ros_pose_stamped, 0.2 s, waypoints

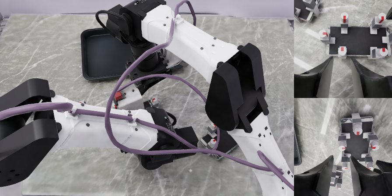R 339 21 106, 9 -14 -99, -92 -38 -3, 33. L 225 55 75, 77 40 -51, 46 -89 1, 33. Camera -116 2 711, 57 0 -82, 0 -100 0
right_pose: {position: {x: 0.3385, y: 0.0215, z: 0.1060}, orientation: {x: 0.828, y: -0.555, z: 0.077, w: 0.033}}
right_gripper: {position: 0.0327}
left_pose: {position: {x: 0.2247, y: 0.0550, z: 0.0747}, orientation: {x: -0.843, y: -0.208, z: -0.483, w: 0.116}}
left_gripper: {position: 0.0326}

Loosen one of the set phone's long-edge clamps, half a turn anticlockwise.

right_pose: {position: {x: 0.3383, y: 0.0213, z: 0.1057}, orientation: {x: 0.828, y: -0.555, z: 0.077, w: 0.034}}
right_gripper: {position: 0.0316}
left_pose: {position: {x: 0.2248, y: 0.0557, z: 0.0749}, orientation: {x: -0.843, y: -0.207, z: -0.482, w: 0.118}}
left_gripper: {position: 0.0324}
